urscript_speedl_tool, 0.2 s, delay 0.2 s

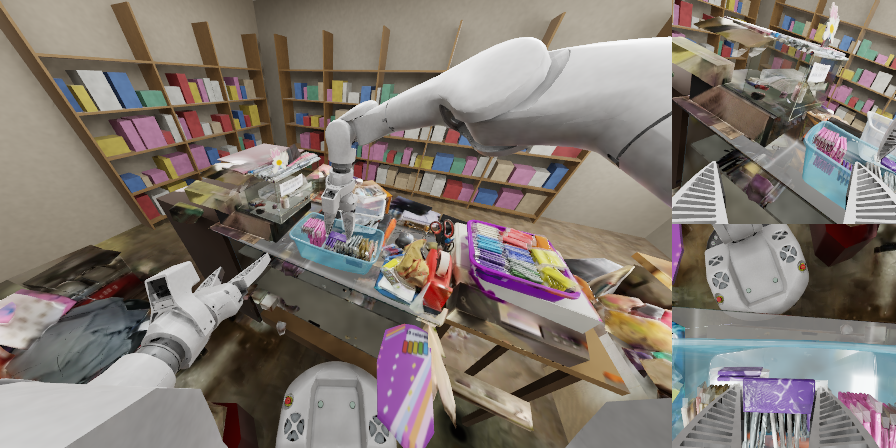R 19 443 532, 0 100 0, -92 0 39, 67. L -229 385 335, 1 33 95, 95 -31 10, 119. Base. Camera 593, 1 60 80, 100 -2 0

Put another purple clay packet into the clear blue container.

speedl(in_tool([-0.002, 0.006, 0.115, 0.00, 0.00, 0.00]), a=5) # right
rq_move(123) # right
speedl(in_tool([0.000, 0.000, 0.000, 0.00, 0.00, 0.00]), a=5) # left
rq_move(3) # left
set_base([0.000, 0.000, 0.00])
